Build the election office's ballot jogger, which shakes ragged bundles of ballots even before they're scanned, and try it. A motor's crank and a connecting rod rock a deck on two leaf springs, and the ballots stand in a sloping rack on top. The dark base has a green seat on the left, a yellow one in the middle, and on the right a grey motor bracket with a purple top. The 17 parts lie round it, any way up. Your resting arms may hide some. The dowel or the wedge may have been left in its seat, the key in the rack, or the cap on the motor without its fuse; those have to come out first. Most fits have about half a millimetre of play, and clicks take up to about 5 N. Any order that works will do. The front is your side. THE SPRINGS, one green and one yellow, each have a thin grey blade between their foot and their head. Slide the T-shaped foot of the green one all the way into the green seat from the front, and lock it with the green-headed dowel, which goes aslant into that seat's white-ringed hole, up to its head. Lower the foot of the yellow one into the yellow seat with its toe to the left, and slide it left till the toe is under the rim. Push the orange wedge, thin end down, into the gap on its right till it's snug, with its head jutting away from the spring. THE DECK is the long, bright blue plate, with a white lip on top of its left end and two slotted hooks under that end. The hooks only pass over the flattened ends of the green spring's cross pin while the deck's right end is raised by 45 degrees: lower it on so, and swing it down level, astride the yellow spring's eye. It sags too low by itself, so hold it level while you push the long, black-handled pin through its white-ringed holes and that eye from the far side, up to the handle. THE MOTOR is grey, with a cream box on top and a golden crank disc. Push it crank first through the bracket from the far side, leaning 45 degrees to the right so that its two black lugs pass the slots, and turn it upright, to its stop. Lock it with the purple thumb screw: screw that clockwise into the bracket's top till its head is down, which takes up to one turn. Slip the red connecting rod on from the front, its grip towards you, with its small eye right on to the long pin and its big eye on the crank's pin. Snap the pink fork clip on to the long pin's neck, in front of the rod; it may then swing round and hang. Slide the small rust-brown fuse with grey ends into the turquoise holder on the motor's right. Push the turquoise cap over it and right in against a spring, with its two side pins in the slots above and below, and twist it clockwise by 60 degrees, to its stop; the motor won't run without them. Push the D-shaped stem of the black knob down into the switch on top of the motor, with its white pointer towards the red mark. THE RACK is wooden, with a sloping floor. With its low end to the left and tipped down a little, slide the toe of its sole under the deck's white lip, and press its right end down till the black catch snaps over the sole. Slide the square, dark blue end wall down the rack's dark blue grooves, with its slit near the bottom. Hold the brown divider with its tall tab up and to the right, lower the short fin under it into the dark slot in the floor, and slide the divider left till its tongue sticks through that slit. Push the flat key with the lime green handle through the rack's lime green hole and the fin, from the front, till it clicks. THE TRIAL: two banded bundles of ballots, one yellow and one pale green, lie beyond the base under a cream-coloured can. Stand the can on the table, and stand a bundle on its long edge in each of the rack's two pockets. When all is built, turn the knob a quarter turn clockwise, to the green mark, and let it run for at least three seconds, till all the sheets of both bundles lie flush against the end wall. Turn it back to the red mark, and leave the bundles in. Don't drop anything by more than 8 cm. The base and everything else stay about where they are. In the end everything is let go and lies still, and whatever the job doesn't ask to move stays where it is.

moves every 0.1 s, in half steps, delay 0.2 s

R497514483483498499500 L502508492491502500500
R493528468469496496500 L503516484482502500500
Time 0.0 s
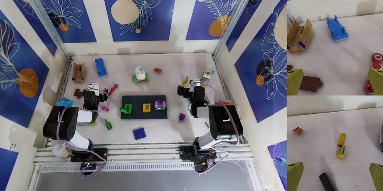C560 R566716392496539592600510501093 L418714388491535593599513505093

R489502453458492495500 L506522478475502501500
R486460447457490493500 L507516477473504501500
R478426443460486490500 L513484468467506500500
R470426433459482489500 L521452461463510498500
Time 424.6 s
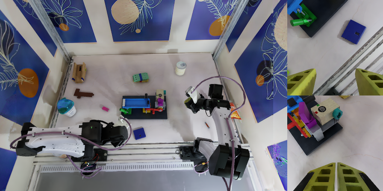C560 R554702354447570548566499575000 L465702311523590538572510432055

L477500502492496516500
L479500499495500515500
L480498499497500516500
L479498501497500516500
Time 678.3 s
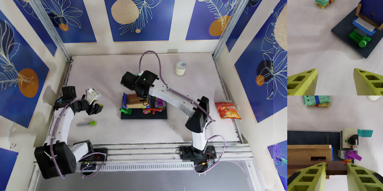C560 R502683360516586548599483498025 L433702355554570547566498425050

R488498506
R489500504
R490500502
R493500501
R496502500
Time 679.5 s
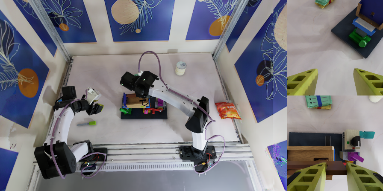C560 R500683360514585550599485499025 L433702355554570547566498425050

R498516495497502488490
R500524496496504485490
R504528495494504484490
R505528494494502484490
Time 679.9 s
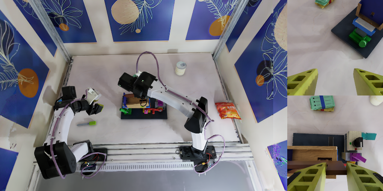C560 R498682360513584552599485500025 L433702355554570547566498425050

R508524493493502486490
R508524493495502487490
R508524493493502488490
R508526493493502488490
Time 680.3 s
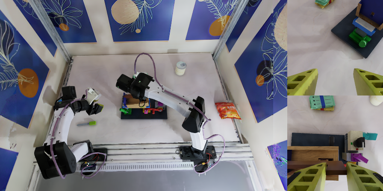C560 R497683360515584553598483499025 L433702355554570547566498425050

R510526494493502488490
R510526494493502488490
R510526494493502488490
R510526494493502488490
R510524494493502488490
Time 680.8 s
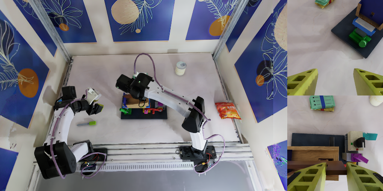C560 R496683360515583553598483499025 L433702355554570547566498425050

R510524494493502488490
R510524494493500488490
R512524494493500488490
R511522496493498488490
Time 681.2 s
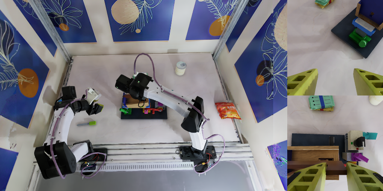C560 R496683360516583553598483498025 L433702355554570547566498425050

R511522496493498488490
R509522495493498488490
R512524494493498488490
R511524496493498488490
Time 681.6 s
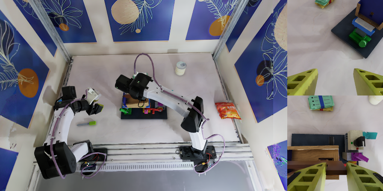C560 R496683360516583553598483497025 L433702355554570547566498425050

R511524496493498488490
R509524495493498488490
R511524496493498488490
R512524494493498488490
R511524496492498489490
R511524496493498488490
R509524495493498488490
R511524496492498489490
R511524496492498489490
R511524496493498488490
R509524495492498489490
R509524495492498489490
R511524496492498489490
R511524496492498489490
R509524495492498489490
R511524496492498489490
R511522496492498489490
R509524495492496489490
R509524495492498489490
R511524496492498489490
R509522495492496489490
R511522496492496489490
R515522496491498487490
R521520497490498484490
R523514498490500484490
R523508498488500483490
R523504498488498483490
R524502500489498486490
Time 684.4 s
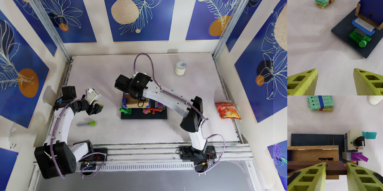C560 R496683360517583552598482497025 L433702355554570547566498425050

R526504501492498489490
R530504503492498489490
R530506501494500490490
R532508502493500492490
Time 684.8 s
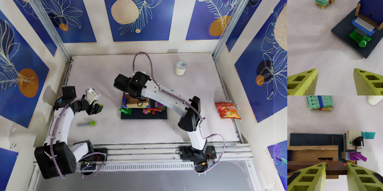C560 R496683360519584552598480497025 L433702355554570547566498425050

R532510502493500492490
R533514500494500490490
R533514500492498489490
R534514498492498489490
R533514500492498489490
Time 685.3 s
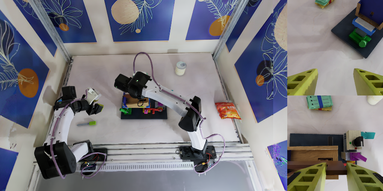C560 R496683360518584552598481497025 L433702355554570547566498425050

R533514500490498489490
R531512499491498487490
R531512499491498487490
R530512497491498487490
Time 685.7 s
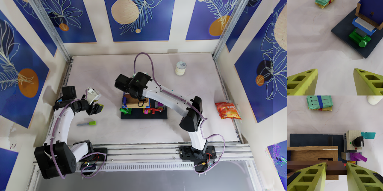C560 R497683360518583552598481496025 L433702355554570547566498425050

R529510496492498489490
R502490501
R489480499504500511490
R489480499504500511490
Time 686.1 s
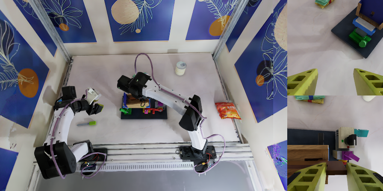C560 R502687360527584547596471498025 L433702355554570547566498425050

R491482500504500511490
R491482500504500511490
R491482500504500511490
R491482500504500511490
R491482500504500511490
R492482503505502509490
R496484505506502507490
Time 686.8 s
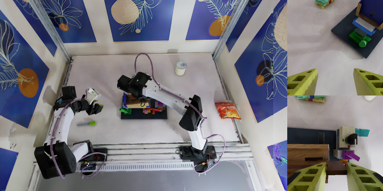C560 R502687360526585546596472499025 L433702355554570547566498425050

R497488505506502505490
R498496504
R498500504
R497504505
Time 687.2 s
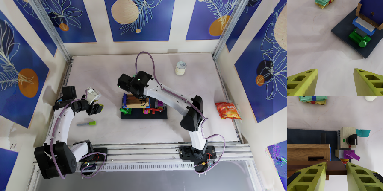C560 R501685360523585547597475499025 L433702355554570547566498425050

R499504506
R500504504
R501504503
R501504503
R503504504
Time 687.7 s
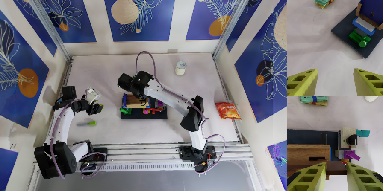C560 R501684360522585548597476499025 L433702355554570547566498425050

R504506502
R502506501
R501506498
hold
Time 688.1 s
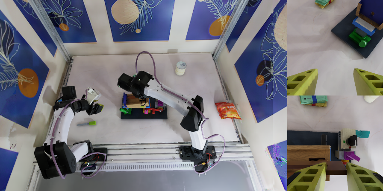C560 R501684360522585548597476498025 L433702355554570547566498425050

hold
R502504501
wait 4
R495502497
R491502496500498500490
R488504497
R483508499503498504490
R481510498
R480512495
R479508492
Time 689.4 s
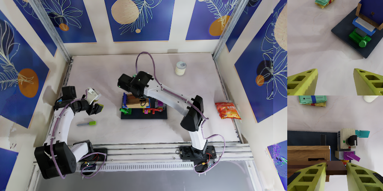C560 R501685360523584549597475497025 L433702355554570547566498425050

R481510493
R483510494
R485512495
R486512496
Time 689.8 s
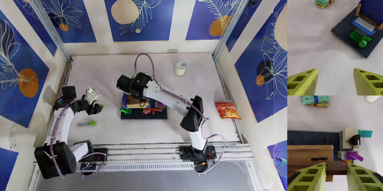C560 R500686360521584549597477498025 L433702355554570547566498425050

R486514496
R488514497
R488514497
R489512495
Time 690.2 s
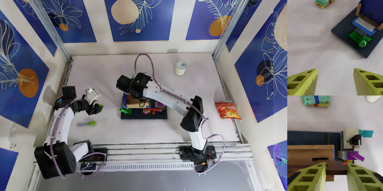C560 R499686360521584550597477497025 L433702355554570547566498425050

R489512495
R491512496
R494512499
R497508501
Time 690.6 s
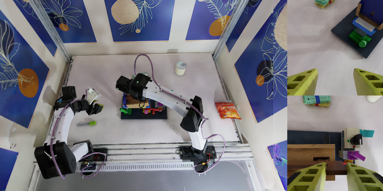C560 R498686359521584550597477498025 L433702355554570547566498425050

R499504502
hold
hold
hold
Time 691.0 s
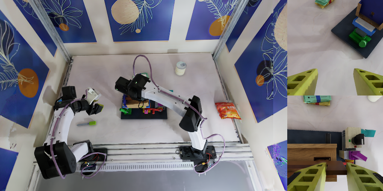C560 R498687359522584550597476498025 L433702355554570547566498425050

R503502504
R504502506
R506504507
R506504507
R506504507
R504500506
R503498504
R503498504
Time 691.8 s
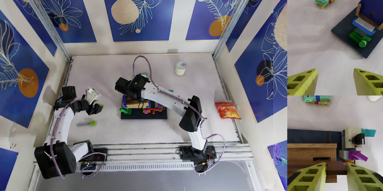C560 R498688359522584550597475498025 L433702355554570547566498425050

R505498504
R503496504
R502492501
R500490500
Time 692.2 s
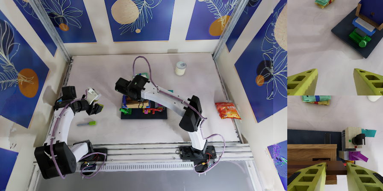C560 R498689360523584550597475498025 L433702355554570547566498425050

R500490500
R500490500
R500492500
R500490500
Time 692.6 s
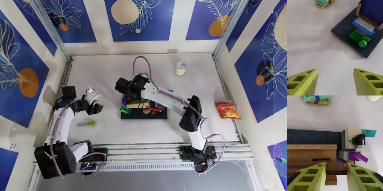C560 R498689360523584550597475498025 L433702355554570547566498425050

R500490500
R500490500
R500490500
R501490498
R500490500
R500494500
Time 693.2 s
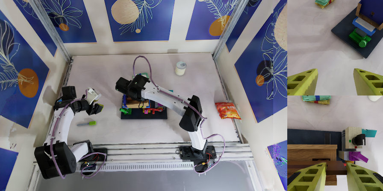C560 R498689360522584549597475499025 L433702355554570547566498425050

hold
hold
hold
hold
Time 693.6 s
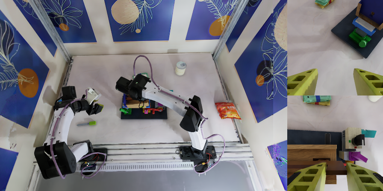C560 R498688360521584550597476498025 L433702355554570547566498425050

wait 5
R496500498
R495500497502500501490
R495500496
R496504494504498502490
R500504496
R502508496
R502512496
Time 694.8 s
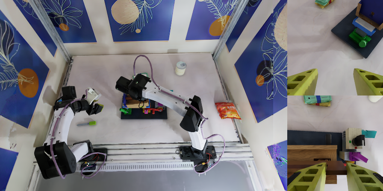C560 R498688360520584550597478498025 L433702355554570547566498425050

R504518497
R504520497
R505520498
R505518498500502496490
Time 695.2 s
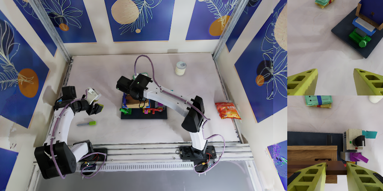C560 R498687360519584551598479498025 L433702355554570547566498425050

R504518500
R505520498
R505522498
R505522498
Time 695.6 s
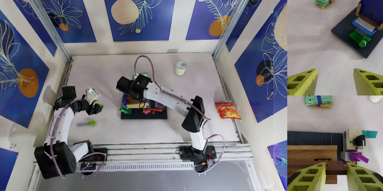C560 R498688360519584551598479498025 L433702355554570547566498425050

R505520498
R505518498
R506520496
R505518498
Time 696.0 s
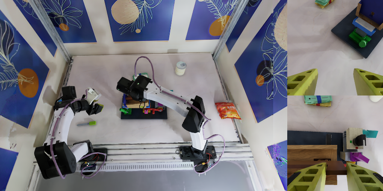C560 R498689360519584551598479498025 L433702355554570547566498425050

R504518497
R504518497498500495490
R504518497498500495490
R504516497
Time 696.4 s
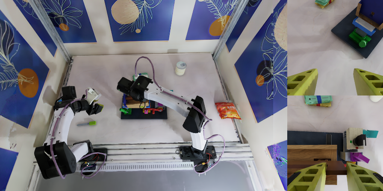C560 R498689360518584551598480498025 L433702355554570547566498425050

R503512499
R502506501
R502504501
hold
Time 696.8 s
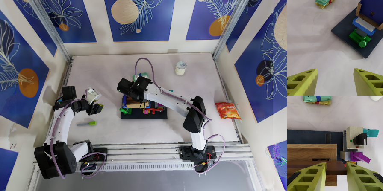C560 R499690360519584551598478498025 L433702355554570547566498425050

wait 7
R499504502
R499506502
R499510502
R501514503
R501516503496500498490
R499514502
R500512500
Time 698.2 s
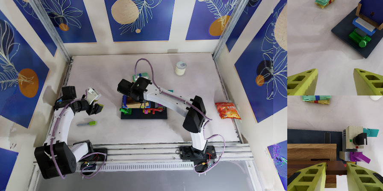C560 R499692360521584551597477498025 L433702355554570547566498425050

R500514500
R498510499
R495506497497498501490
R494506495
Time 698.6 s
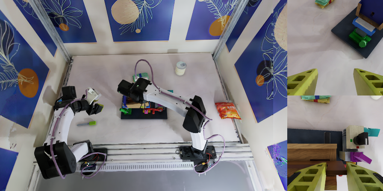C560 R499693360521584551597477498025 L433702355554570547566498425050

R491506496
R488506497
R486506498
R480506499498500504490
R476506500497498505490
R471508500497498507490
R467508500498498508490
R463508498498498510490
R461508499498498510490
R457508497497498512490
R454508498497498512490
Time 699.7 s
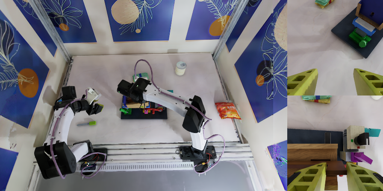C560 R499693360521584551597477498025 L433702355554570547566498425050

R457508497498498514490
R457508497498500514490
R461506497498500513490
R461506497498500513490
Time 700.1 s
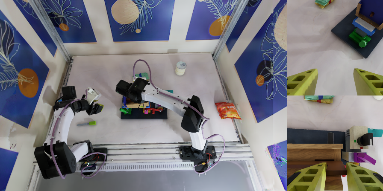C560 R497693360520584551597478499025 L433702355554570547566498425050

R470506499498500510490
R478506500497502507490
R482506500497502505490
R487504500496502503490
R494504499497502501490
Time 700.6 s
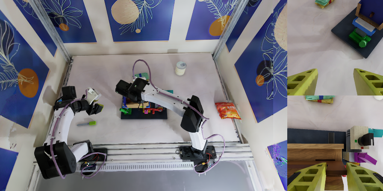C560 R497694360520584551597478499025 L433702355554570547566498425050

R496504500498502499490
R496504500
R497504501
R497504501
R497504501
R496504500
R496504500
R496504500
R496504500
R497504501
R497504501
R497504501
